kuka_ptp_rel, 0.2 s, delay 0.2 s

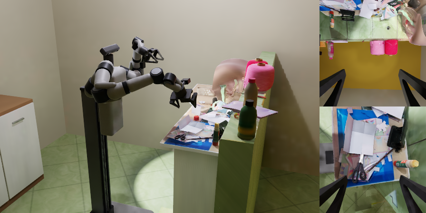R joints -53 57 -24 -108 12 34 -81, 524 -186 203, 21 49 -85, 98 -11 18, 89. L joints 24 76 127 -140 35 -59 -91, 241 193 347, 91 -7 -41, 8 100 1, 89. Camera 893 -1667 754, -31 89 -34, 94 33 0

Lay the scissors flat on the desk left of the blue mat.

R: PTP_REL {A1 -3.69, A2 -0.99, A3 -6.82, A4 0.72, A5 -0.13, A6 3.24, A7 0.99}
R: GRIP(89.3)
L: GRIP(90.0)
